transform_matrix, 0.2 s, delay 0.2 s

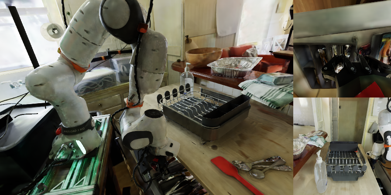R 332 -98 -131, 2 0 -100, -23 97 0, 37. Camera 274 -554 494, 6 90 -43, 99 -12 -11
matrix: -0.973 -0.229 0.024 0.332 -0.229 0.973 0.003 -0.098 -0.024 -0.002 -1.000 -0.131; gripper: 0.037

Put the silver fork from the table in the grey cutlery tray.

matrix: -0.973 -0.230 0.020 0.329 -0.230 0.973 0.004 -0.105 -0.021 -0.001 -1.000 -0.114; gripper: 0.036
